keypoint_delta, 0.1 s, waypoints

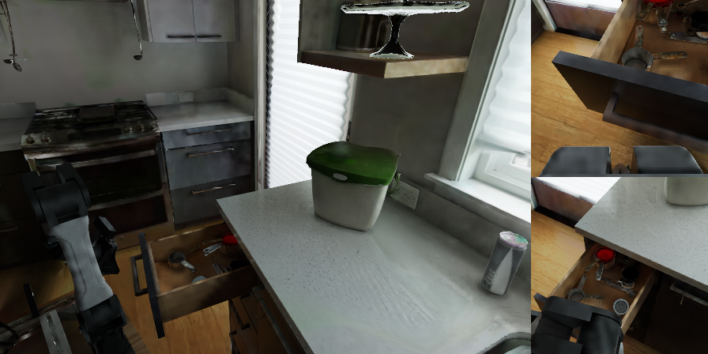R -462 690 737, 52 65 55, 70 5 -72, 0. Camera 603, 0 44 90, 100 -1 0

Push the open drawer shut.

R520522495508504491508501491
